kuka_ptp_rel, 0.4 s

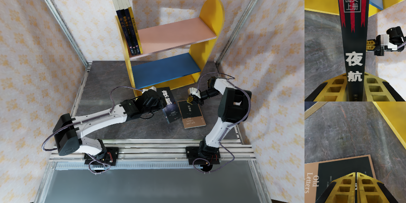R joints -12 109 73 -66 -45 -107, 317 -250 80, 0 73 -69, 100 -1 -1, 0. L joints -55 85 63 -15 -5 -70, 239 -63 202, 48 -64 -60, 2 -68 73, 13. Camera -112 1 854, 48 0 -87, -1 -100 0

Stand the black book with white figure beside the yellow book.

R: PTP_REL {A1 -8.87, A2 -0.91, A3 -2.01, A4 -1.26, A5 0.46, A6 -3.27}
L: PTP_REL {A1 -3.99, A2 -2.12, A3 7.40, A4 -5.86, A5 -6.78, A6 7.40}
L: GRIP(0.0)
